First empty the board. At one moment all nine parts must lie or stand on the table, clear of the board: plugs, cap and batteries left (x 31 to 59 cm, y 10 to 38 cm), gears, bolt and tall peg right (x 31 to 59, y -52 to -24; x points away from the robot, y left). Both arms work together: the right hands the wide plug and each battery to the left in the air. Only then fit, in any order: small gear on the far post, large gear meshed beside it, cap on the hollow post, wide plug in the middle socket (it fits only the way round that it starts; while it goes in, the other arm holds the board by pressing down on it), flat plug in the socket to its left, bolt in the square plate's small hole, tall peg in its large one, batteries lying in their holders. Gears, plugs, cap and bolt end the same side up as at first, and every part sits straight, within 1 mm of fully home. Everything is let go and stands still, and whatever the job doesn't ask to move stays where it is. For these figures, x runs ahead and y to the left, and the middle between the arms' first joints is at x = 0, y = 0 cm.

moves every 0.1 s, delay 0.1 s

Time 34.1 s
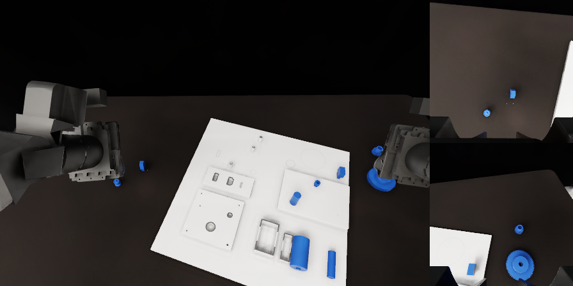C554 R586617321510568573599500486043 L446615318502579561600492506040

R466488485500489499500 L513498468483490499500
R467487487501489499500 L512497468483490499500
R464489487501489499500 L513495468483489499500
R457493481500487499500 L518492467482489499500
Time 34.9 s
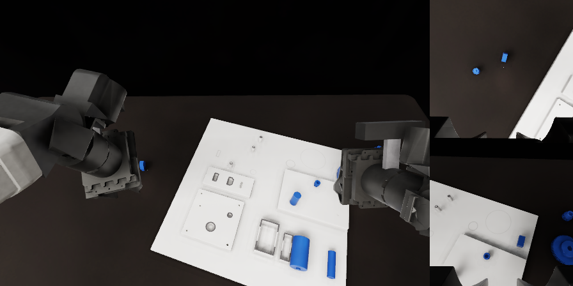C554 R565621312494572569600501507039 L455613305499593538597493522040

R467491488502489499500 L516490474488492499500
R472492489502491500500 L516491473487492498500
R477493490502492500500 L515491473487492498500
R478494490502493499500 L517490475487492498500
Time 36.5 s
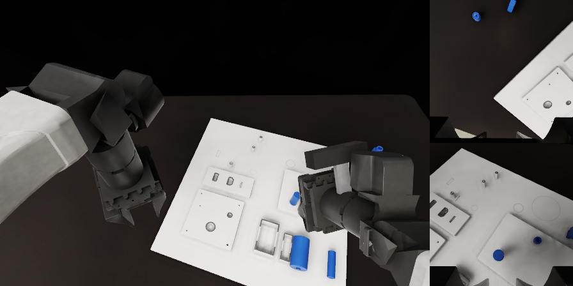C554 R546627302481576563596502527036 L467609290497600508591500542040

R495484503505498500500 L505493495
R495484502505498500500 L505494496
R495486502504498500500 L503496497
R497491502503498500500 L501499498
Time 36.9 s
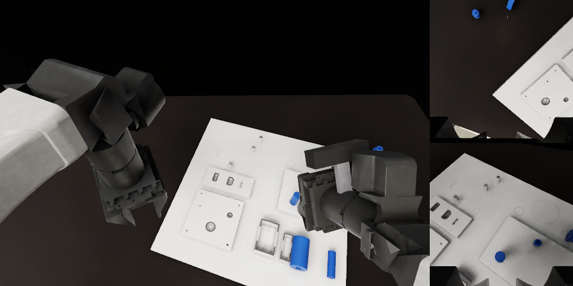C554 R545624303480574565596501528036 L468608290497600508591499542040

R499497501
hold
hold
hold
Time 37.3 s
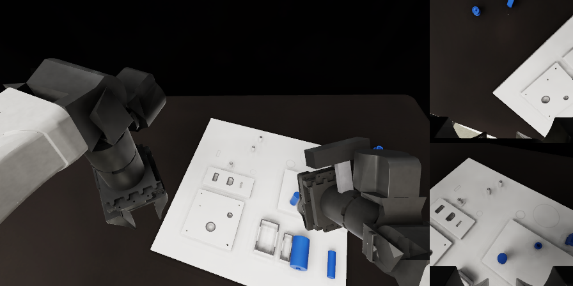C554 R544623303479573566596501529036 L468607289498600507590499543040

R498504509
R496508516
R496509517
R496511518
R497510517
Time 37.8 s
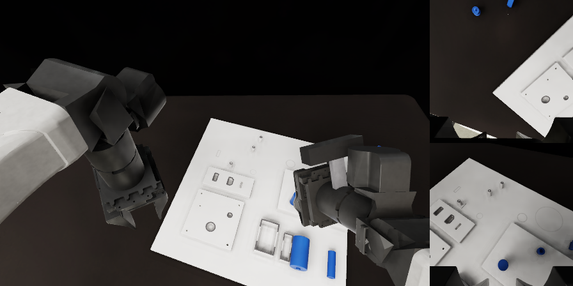C554 R543625305479573565595501530036 L468607289498600507590499543040

R497509518
R498507514
R499507511
R500508509
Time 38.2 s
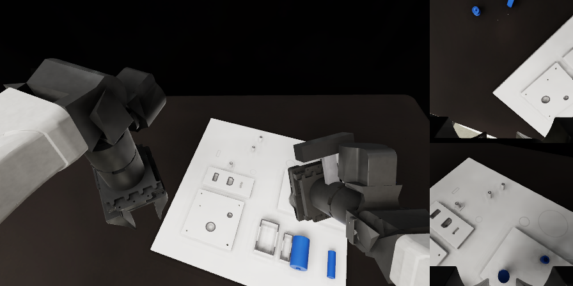C554 R542627309478573565595501531036 L468607289498600507590499543040

R500510508
R500512506
R501513505499503500500
R501514503499503500500
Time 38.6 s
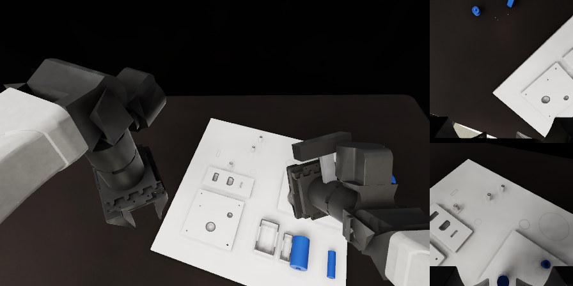C554 R542628310478572566595500531036 L468607289498600507590499543040

R501514501498503500500
R501514499497503500500
R501514497497503500500
R501514496496502500500
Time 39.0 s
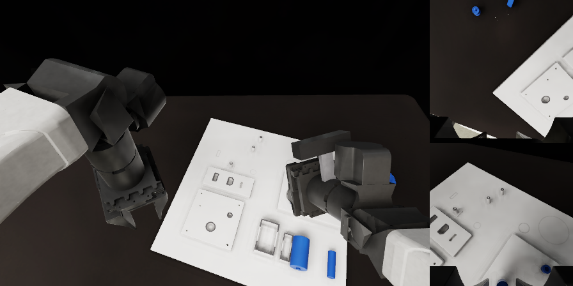C554 R542628312478570568595500531036 L468607289498600507590499543040

R501514496496502500500
R501514496496502500500
R501512496496502500500
R501508497498502499500
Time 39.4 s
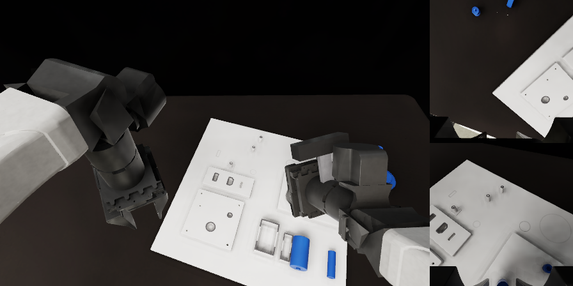C554 R542630311478571566595501531036 L468607289498600507590499543040

R501502499
hold
hold
hold
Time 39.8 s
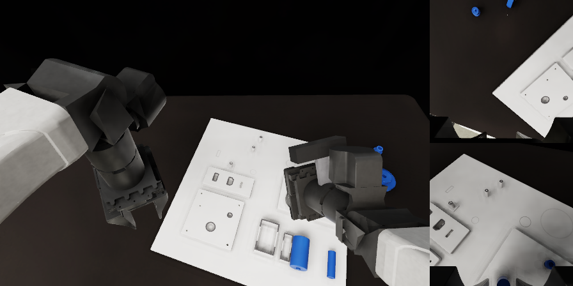C554 R542632311479573566596501529036 L468607289498600507590499543040

hold
R500499501500500500464
R500499501500500500464
R500499501500500500478
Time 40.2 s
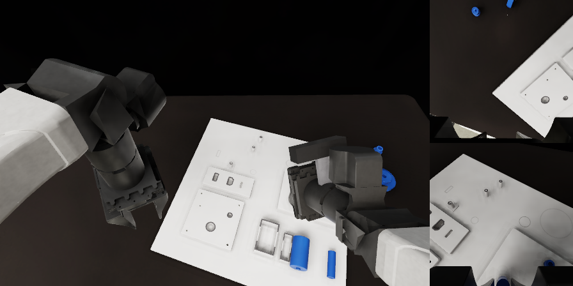C554 R542632311480573566596500529022 L468607289498600507590499543040

R500499500500500500488
R500499501500500500488
R500499501500500500488
R500483504502500501490
R500466507504500501490
R500448507504503501490
R501432506504506501490
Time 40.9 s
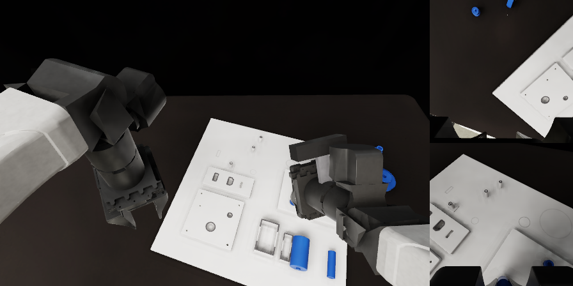C554 R542630311480573565596501529013 L468607289498600507590499543040

R515436505505512500490
R529452499503517500490
R528481491498515500490
R537501487494515500490
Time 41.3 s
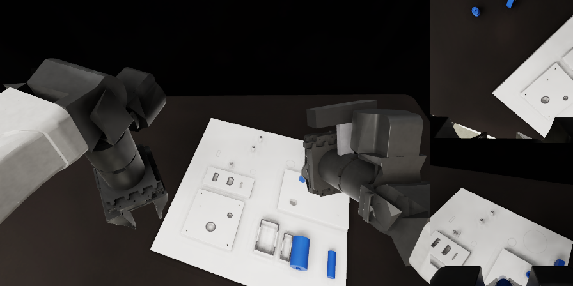C554 R545611315486567573598500520013 L468607289498600507590499543040

R541506488495515500490
R547505490497516501490
R535504492498512500490
R534506491497511500490
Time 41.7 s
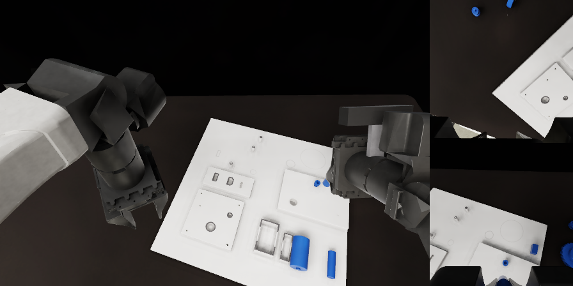C554 R555612314495570572600500506013 L468607289498600507590499543040

R535507491497511500490
R541509491497513501490
R548512490497516501490
R548514491496516501490
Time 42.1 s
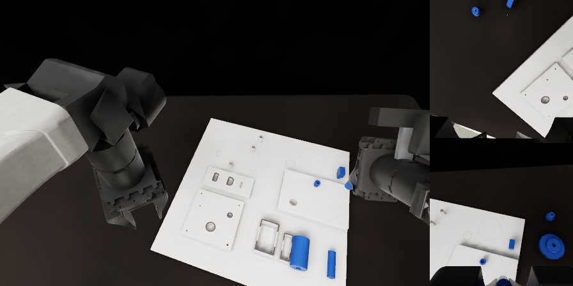C554 R569613312506570571600500492013 L468607289498600507590499543040

R546515492496515501490
R546515495498516501490
R547512498499517500490
R536506501501514500490
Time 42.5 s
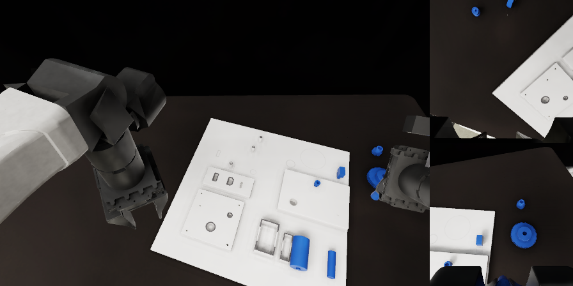C554 R583619309516574566597501475013 L468607289498600507590499543040

R528510503502509499490
R521512506503505499490
R516509506504503499490
R510516503
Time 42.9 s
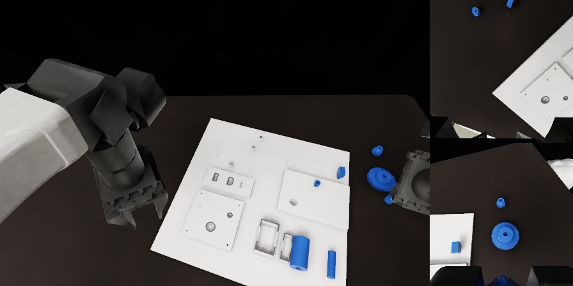C554 R591622310523573564594500466013 L468607289498600507590499543040

R505519500
R503521500
R503516500
R503512501
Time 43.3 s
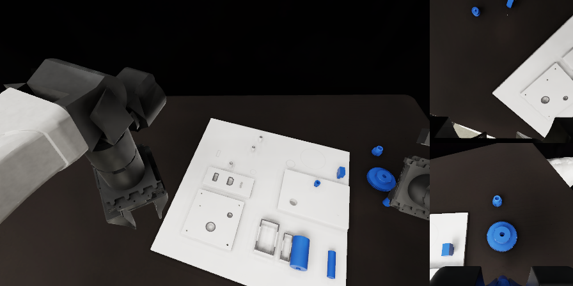C554 R593627310524573564594500465013 L468607289498600507590499543040

R503509501
R503508501
R502511499
R502512499
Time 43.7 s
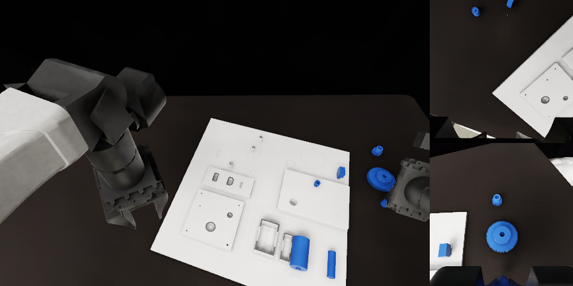C554 R593629310524572565594500465013 L468607289498600507590499543040

R502511498
R502511498
R502511498
R502510499
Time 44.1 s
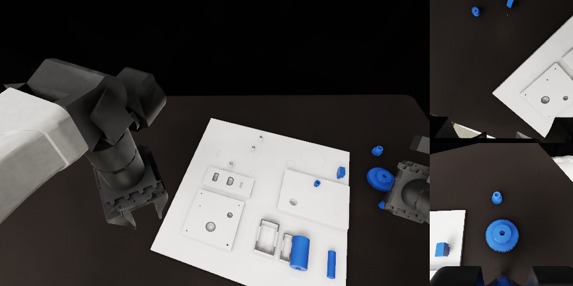C554 R593632310524572565594500465013 L468607289498600507590499543040

R502508498
R502506498
R502504498
R502504498
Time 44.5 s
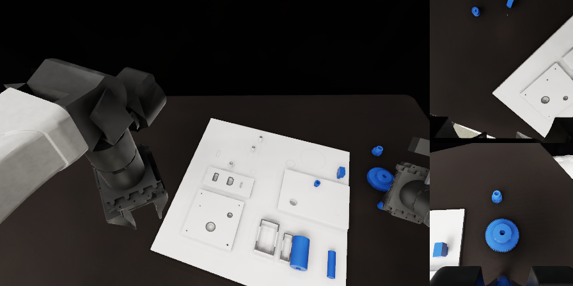C554 R593633310524572565594500465013 L468607289498600507590499543040

R502504497
R501504497
R501504498
R500502499
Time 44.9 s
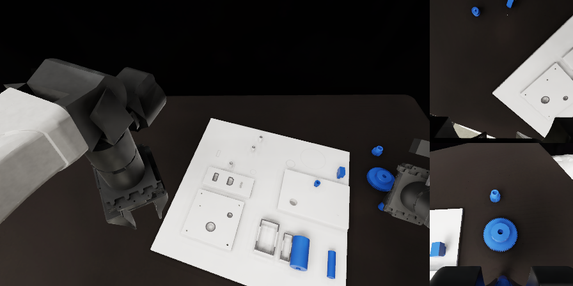C554 R594633310524572565594500465013 L468607289498600507590499543040

hold
hold
hold
R500499501500500500515
R501498502501500500515
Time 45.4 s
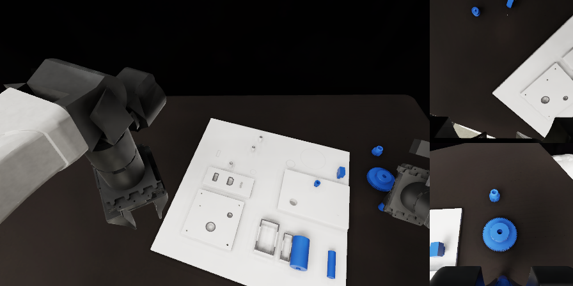C554 R594634310524572565593500464013 L468607289498600507590499543040

R500482502502500499515
R500465501503500499500
R493450501508501497500
R486435503513501495500
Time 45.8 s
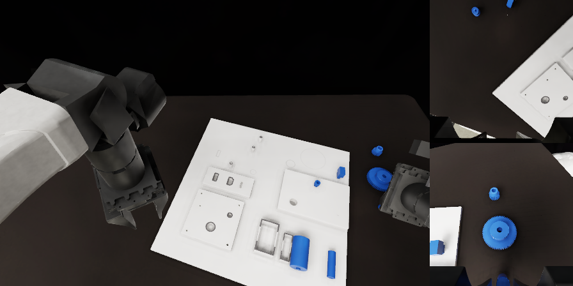C554 R593633309524573564593500464028 L468607289498600507590499543040

R476448512516502494500
R465474517514502494500
R460501518511503496500
R472508512507504497500
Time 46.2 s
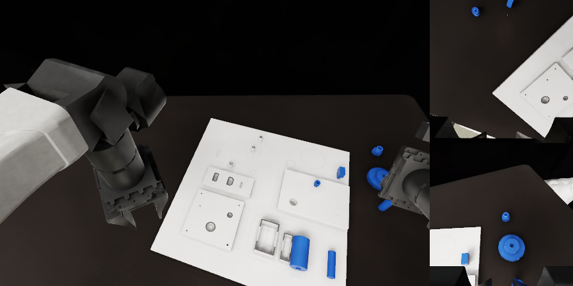C554 R585620313527561574594501466028 L468607289498600507590499543040

R481505512508506497500
R486501514510507496500
R486502513510506496500
R483503512508504497500
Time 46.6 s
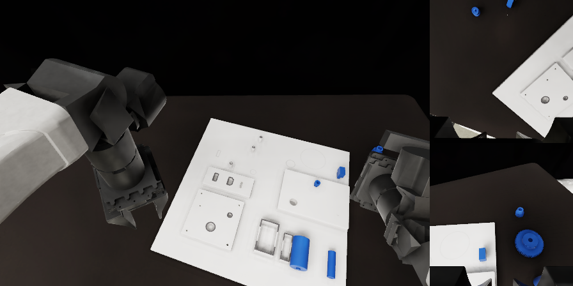C554 R577625315530558576593500464028 L468607289498600507590499543040

R487501510507504497500
R494495509507504498500
R495495507506504498500
R495496506505503498500
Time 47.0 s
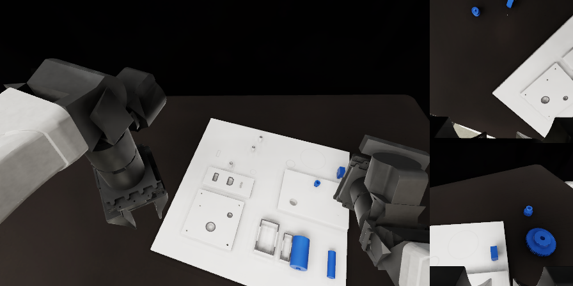C554 R573628317532554578593500462028 L468607289498600507590499543040

R493499505504503498500
R492502504503502499500
R493502504503502499500
R493501504503502499500
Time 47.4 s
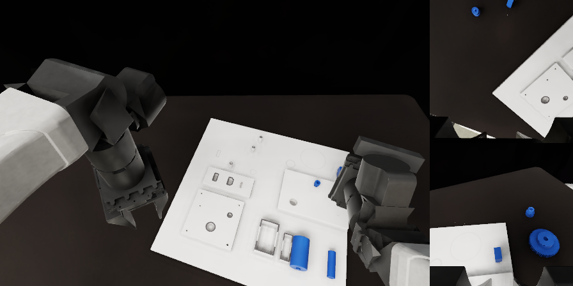C554 R571629318533552579592500461028 L468607289498600507590499543040

R494499503503502499500
R496497503503502499500
R498495502503502499500
R499495502
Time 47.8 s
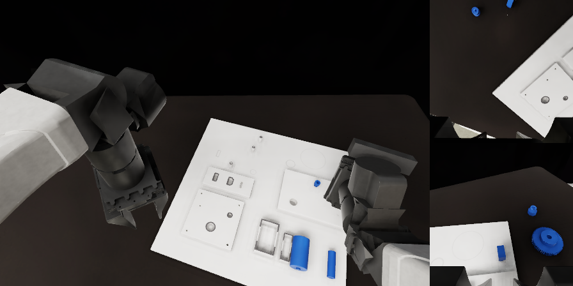C554 R570630318534551579592500461028 L468607289498600507590499543040

R498496501
R498496501
R498497501
R499497501
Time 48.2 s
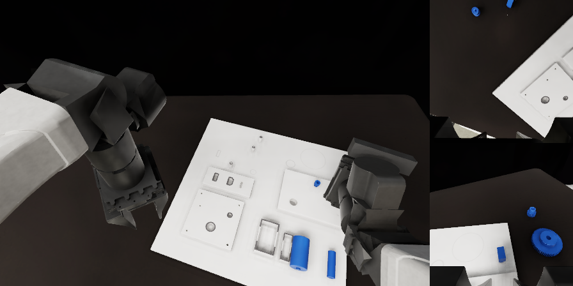C554 R569630319535550580592500460028 L468607289498600507590499543040

R500498501
hold
hold
hold
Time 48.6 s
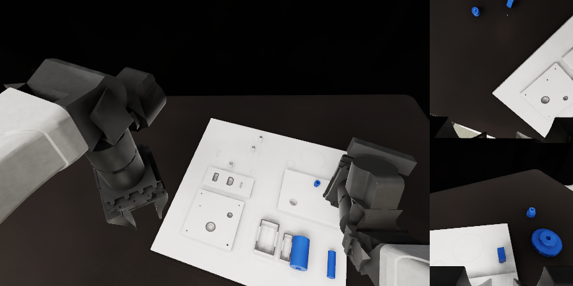C554 R569629319536549579591500459028 L468607289498600507590499543040

hold
R502499500500492500500
R504499500500485500500
R506500505500482500500
R509498510500484499500
R505497520502487499500
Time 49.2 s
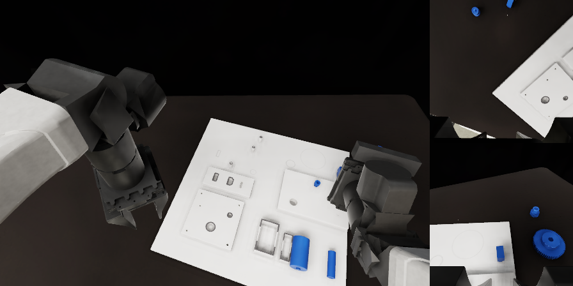C554 R572631318528550582594500467028 L468607289498600507590499543040

R501499525501490499500
R501500527501493499500
R503498520501495499500
R504500514501497499500
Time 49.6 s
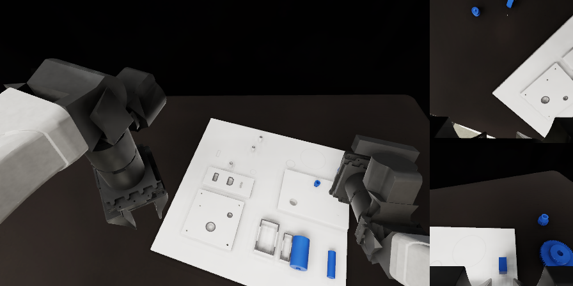C554 R572632324522550583597500474028 L468607289498600507590499543040

R505502510
R505505510
R504503509
R504501508
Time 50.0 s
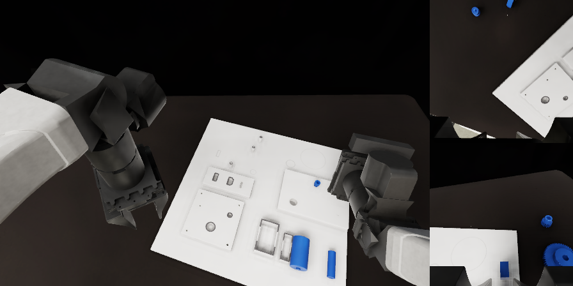C554 R572634326522551583597500475028 L468607289498600507590499543040

R504501508502498499500
R504502508503498499500
R504502507
R504501505
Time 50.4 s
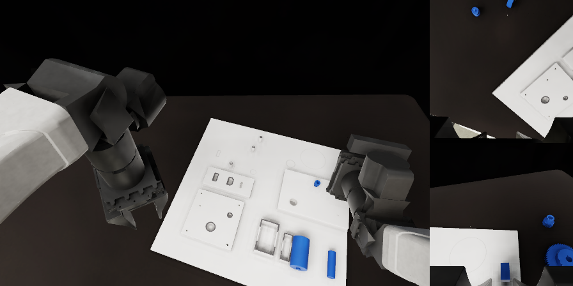C554 R572635327522550584597500475028 L468607289498600507590499543040

R504499503
R504500503
R503501502
R503502501
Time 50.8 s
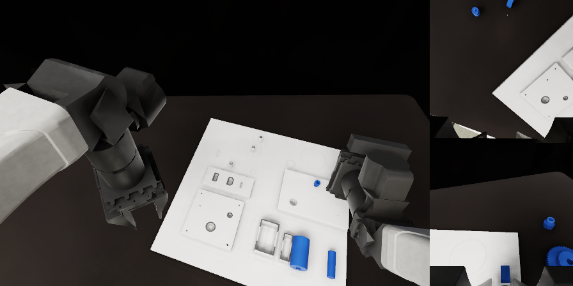C554 R572635327522549585597500475028 L468607289498600507590499543040

R503502501
R501501501
hold
R499498502
